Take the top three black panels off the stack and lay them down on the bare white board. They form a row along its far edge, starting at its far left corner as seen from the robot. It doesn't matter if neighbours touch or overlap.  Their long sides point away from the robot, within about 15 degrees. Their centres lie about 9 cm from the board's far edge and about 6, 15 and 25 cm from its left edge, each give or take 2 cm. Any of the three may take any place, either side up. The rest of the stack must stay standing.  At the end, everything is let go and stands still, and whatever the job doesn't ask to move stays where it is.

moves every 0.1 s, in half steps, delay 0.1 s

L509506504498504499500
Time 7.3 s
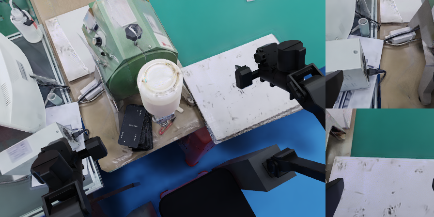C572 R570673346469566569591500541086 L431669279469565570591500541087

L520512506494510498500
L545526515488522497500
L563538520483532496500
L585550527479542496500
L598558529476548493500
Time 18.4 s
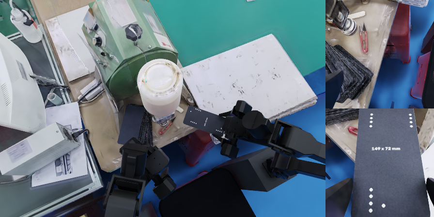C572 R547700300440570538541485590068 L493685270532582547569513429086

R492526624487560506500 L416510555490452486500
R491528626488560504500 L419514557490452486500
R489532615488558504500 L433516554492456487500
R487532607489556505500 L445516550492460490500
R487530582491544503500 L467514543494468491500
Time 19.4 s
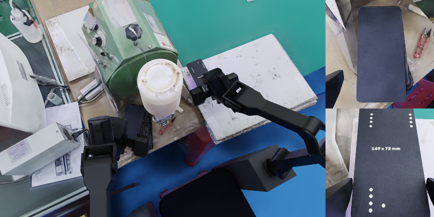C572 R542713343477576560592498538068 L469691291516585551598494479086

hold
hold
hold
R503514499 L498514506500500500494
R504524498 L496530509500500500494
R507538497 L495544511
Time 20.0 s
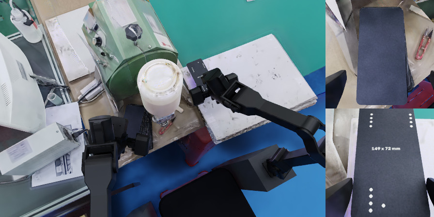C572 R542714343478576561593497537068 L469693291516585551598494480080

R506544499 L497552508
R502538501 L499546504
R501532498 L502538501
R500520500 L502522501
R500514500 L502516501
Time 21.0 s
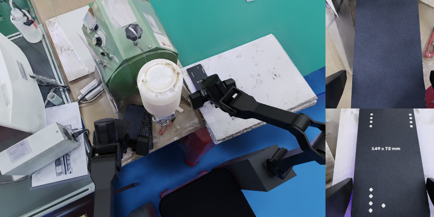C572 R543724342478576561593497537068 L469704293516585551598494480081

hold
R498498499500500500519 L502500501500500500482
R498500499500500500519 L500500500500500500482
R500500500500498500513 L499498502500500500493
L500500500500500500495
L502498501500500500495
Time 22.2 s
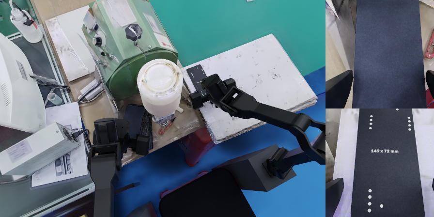C572 R543724342477576561593497538086 L469704293516585551598494480068

R498486499 L497492491
R499474497 L495480485
R503450478503484499500 L483472453502506501500
R505438460506472499500 L478472424503512502500
R508436429509458497500 L494474396506524506500
R509440406509448497500 L518474382508534510500
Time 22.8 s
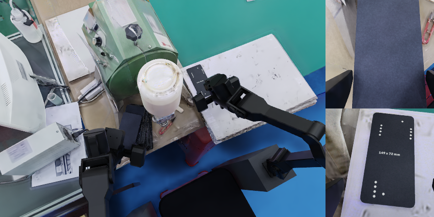C572 R544713337470575559587496549086 L466699281518584551597495475068

R511448392511444498500 L558478401510546514500
R510452390512444496500 L586486427510552514500
R508462386512444496500 L607488458510554514500
R506464385512444496500 L613492474512554515500
R505468383512444496500 L615494489513554516500
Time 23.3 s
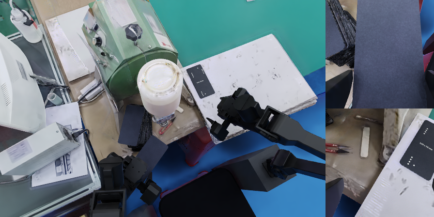C572 R546700310446571546554488583086 L485694262530582548578508437068

R502470384512442496500 L615496499513556516500
R495476387511444498500 L605498507512552515500
R489480392509446497500 L594498509510548514500
R481486406509450497500 L571498513508540513500
R476492420511454498500 L557498511508534510500
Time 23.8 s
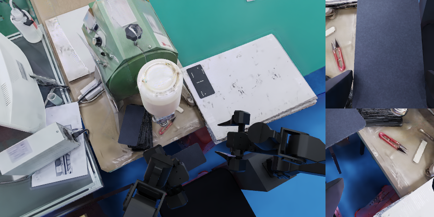C572 R545694283431569521509479597086 L511694262540582540541523412068

R470498437508460498500 L532500509506522506500
R465504451507466497500 L523498505503514502500
R466508468506476499500 L509500504502506501500
R467510478506482499500
R475506491503490499500
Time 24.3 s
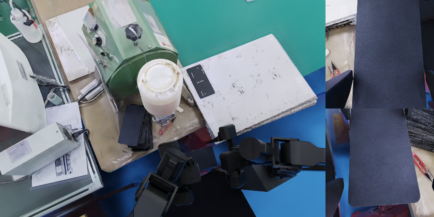C572 R537695270428570505480473594086 L518694264543583536526527407068

R483504493500492500500
R492502497500496500476
R497500501500500500476
R500502500500500500489
R499500502500500500494
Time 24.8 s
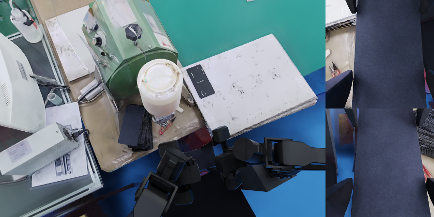C572 R534696268428570501475472593068 L518694264543583537526527408068

R499502502500500500494
R500498500500500500494
R500500500500500500504
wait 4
L500498500500500500518
L498498499499500502518
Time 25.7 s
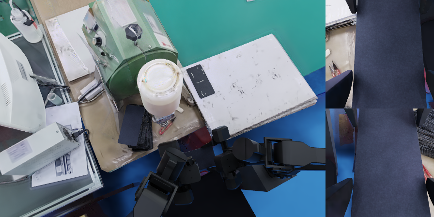C572 R534696269428570501475472593068 L518694264542583537526527407072

R511500505500506500500 L495494497498498499511
R522502507497510501500 L492488497499494497500
R541502529494526501500 L476480496498484496500
R557504547492536502500 L464470496496476495500
R565506579491548503500 L445468504494466491500
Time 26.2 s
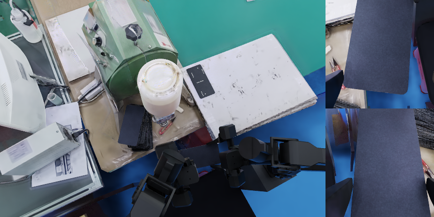C572 R540696273428569509487474596068 L515691263542583538532526409086

R564510599489552502500 L429470513492460490500
R557510614488554504500 L417480524491456489500
R550512617488554504500 L413486534492456487500
R542514618489552502500 L413494541492456487500
R538516621489552502500 L415498545492456487500
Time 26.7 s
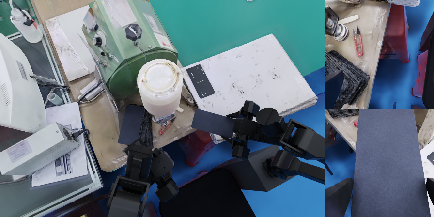C572 R554698298437570534533484593068 L496685269534582546564515425086

R534516623491552503500 L418506549489456488500
R531518624489552505500 L417510550491454489500
R525522622488552504500 L425514551491456489500
R526522625488552504500 L431516550492458487500
R519524613491550503500 L445514547492462490500
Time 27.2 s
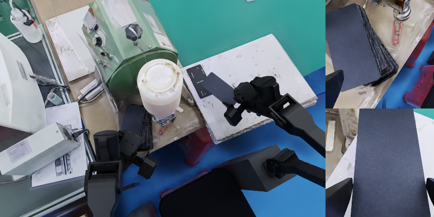C572 R562704329455573552571493570068 L476688281524583550588502453086

R513526604491548503500 L456514545494466491500
R505526580493540503500 L473510537494474494500
R500524562493532503500 L481510533496476495500
R496516538497522501500 L493506522498484496500
R495510523497514501500 L497504515498490496500
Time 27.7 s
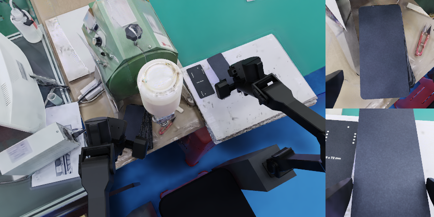C572 R564711350474576560591498542068 L468691290517584551597494477086

R496504509497506501500 L498500506
hold
hold
hold
hold
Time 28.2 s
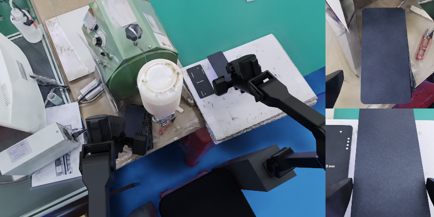C572 R563712352477577560593498538068 L468692292517584551598493479086

hold
R503514499 L501514506499498502494
R501528498 L502528511500498500494
R501542496 L505544511
R499546497 L503550509
R501542498 L504546505500498500500
R501534498 L503536502
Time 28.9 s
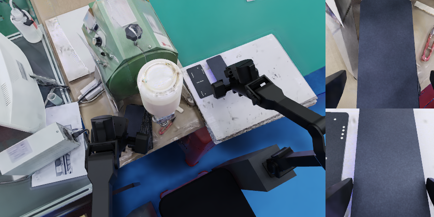C572 R564720351477577560593499538068 L469700293516585551598493480081

R500524500 L502522501
R502514501 L500516500
R500506500 L500506500
hold
hold
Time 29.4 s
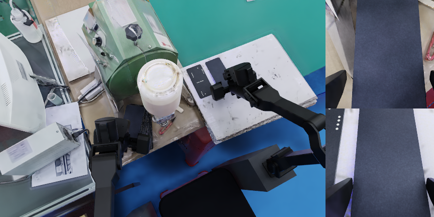C572 R564724351477577560593499538068 L469705294516585551598493481081

hold
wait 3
R500500500500500500519 L502500501500500500482
R500500500500500500518 L500502500499500502482
R500498500500500500513 L500500500500500500494
L500500500500500500495
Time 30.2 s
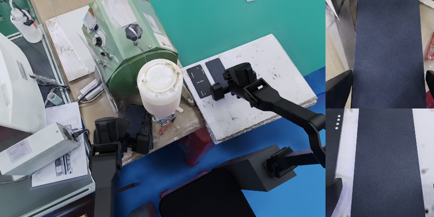C572 R564724351477577560593499538088 L469705294515585551598494481068

L500500500500500500495
L502500501500500500495
L500500500500500500505
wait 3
R501484498 L498490492
R501470496503498499500 L495480485
R500450471506482499500 L490474453501506503500
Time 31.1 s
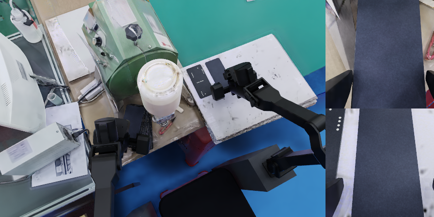C572 R564722351477577560593499538086 L469704293515585551598493482068

R498436448507468497500 L487474422502512504500
R491436415509454497500 L507476392506522506500
R488442394509448497500 L528476382507530507500
R479452379509444497500 L563480400508542510500
R479456376511444495500 L586482420510550514500
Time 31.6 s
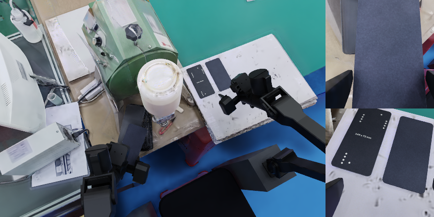C572 R562707333458573554575494566086 L471697271520583551594499465068

R475462374512444496500 L603484448511556517500
R475466374511446498500 L607490468511556517500
R469472372511446498500 L610492489513558516500
R465472374512446496500 L612492502513560516500
R460476378512446496500 L599496510512556515500
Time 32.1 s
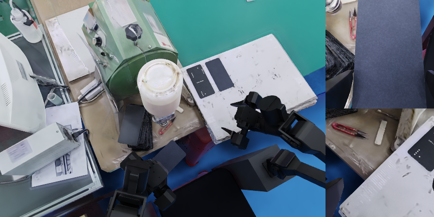C572 R555697302437569535536485592086 L498694261534582546565514426068

R459480384511448495500 L589498513510552514500
R456488397509452497500 L568500513508542513500
R454492410511456498500 L554498512508536510500
R452502430508462498500 L532498509506524506500
R453506445507466497500 L520500506504516505500
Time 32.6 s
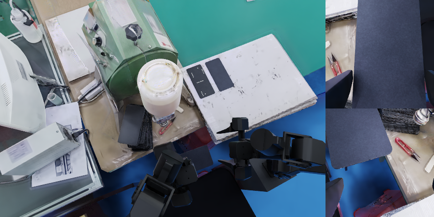C572 R544693276429569513494476597086 L516694263542583537530526408068

R455510466507476497500 L509500504502506501500
R460510474506480499500
R472510489503488499500
R482506495501492498500
R492502497500496500476
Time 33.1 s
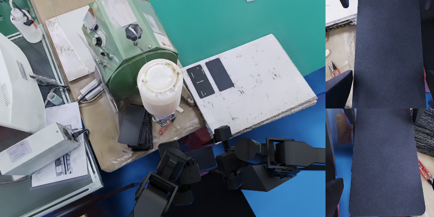C572 R535695269428570503477472593086 L518694264542583536526527407068

R498502499500498500476
R500504500500500500488
R499500502500500500494
R500500500500500500494
R500500500500500500494
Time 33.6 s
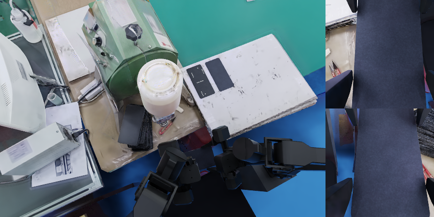C572 R534696269428570501475473593068 L517694264542583536526527407068

R500500500500500500504
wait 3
L500500500500500500518
L500498500500500500518
R509502504498508499500 L495490497498494499511
R519500508497514501500 L488484492497488498500
R542504527494528501500 L469472485490472493500
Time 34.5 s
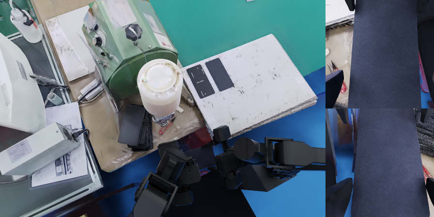C572 R535696269428570503478473594068 L517693263542583536528526408086

R559506541492538502500 L453460476486460488500
R573506567489550502500 L425456468482450488500
R577508584488556504500 L409456464478446486500
R577510598488556504500 L402466464480448487500
R574510602488554504500 L405474466484456487500
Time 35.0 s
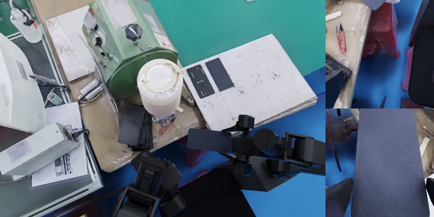C572 R551696284432569526517480596068 L501683257535585539563510423086

R571512607487552501500 L419484473488466492500
R567512609489550502500 L434488480490474493500
R566512615489548502500 L458494487493484496500
R565514617491546503500 L472494491498490496500
R561518619491542503500 L488498497
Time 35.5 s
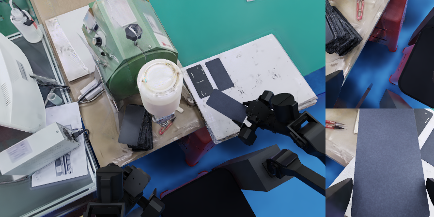C572 R568699312447571547558490581068 L484679252531586540580499440086

R560520621491542503500 L496498499
R556520623491542503500
R553522623492540502500
R546526616492536502500
R539528607492534502500
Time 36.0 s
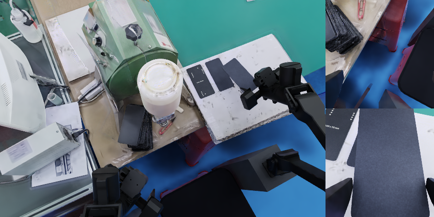C572 R582705342464574557583497556068 L484679251531586540580498440086

R525528586493528503500
R516526570496522502500
R505520544497514501500
R501514527497510501500
R498506511
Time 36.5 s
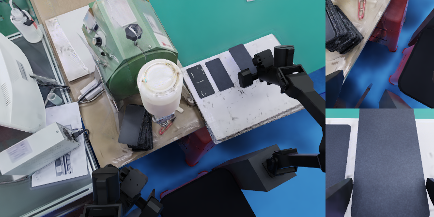C572 R587711359476576560592500538068 L484679251531586540580498441086

R499502504
hold
hold
R501516503
R498528503
R499542502
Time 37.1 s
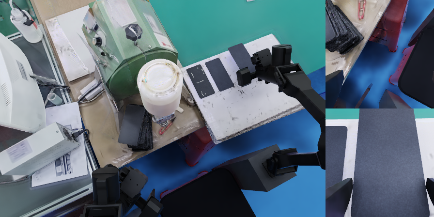C572 R586713361476576560593500537068 L484679251531586540580499441086

R499548502
R500544500
R499536497
R498522499
R501516498
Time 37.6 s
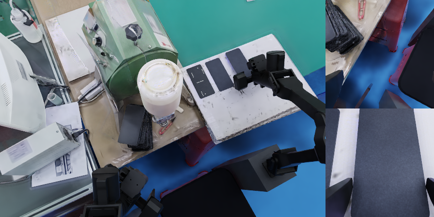C572 R586723361476576560593500537068 L484679251531586540580499441086

R500506500500500500518
R501504498498500499518
R500502500500500500512
hold
hold
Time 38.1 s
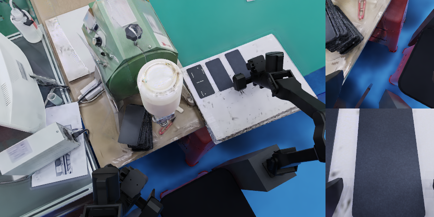C572 R586724361476576560593500537086 L484679251531586540580499441086

hold
hold
R499486497
R499472497
R494438487
R489412476
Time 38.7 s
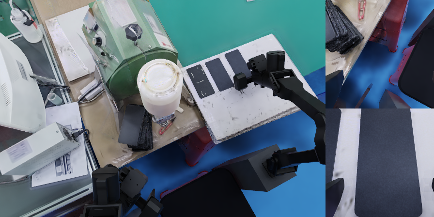C572 R586720360476577560593500537085 L484679251531586540580499441086

R477390451
R470380433
R470388423
R467404423
R472426434
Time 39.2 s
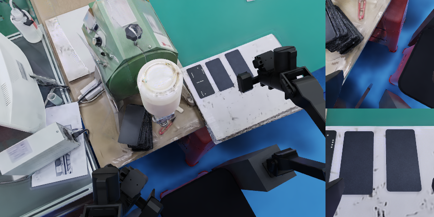C572 R579693346476576560593499537085 L484679251531586540580499441086

R477442444
R487462465
R491476477
R497488491
R499496497
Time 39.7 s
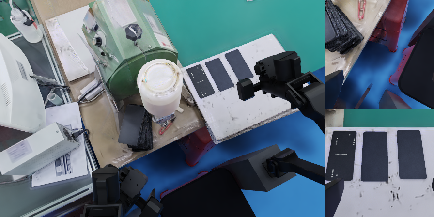C572 R575682336477576560593499537085 L484679251531586540580499441086

hold
hold
hold
hold
hold
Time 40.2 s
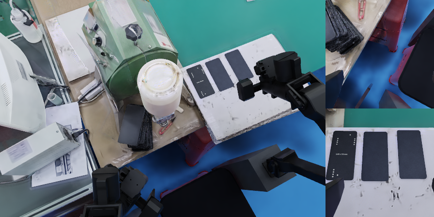C572 R575682336477576560593499537085 L483679251531586540580499441086

hold
hold
hold
hold
hold
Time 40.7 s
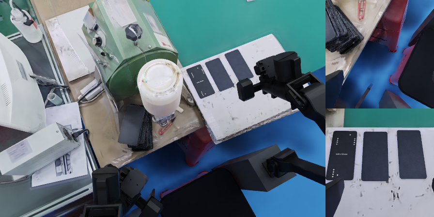C572 R575682336477576560593499537085 L483679251531586540580499441086

hold
hold
hold
hold
hold
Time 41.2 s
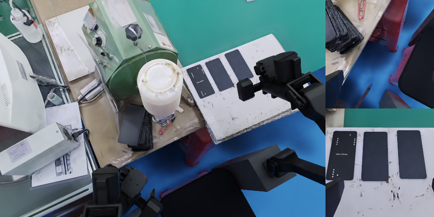C572 R575682336477576560593499537085 L483679251531586540580499441086

done
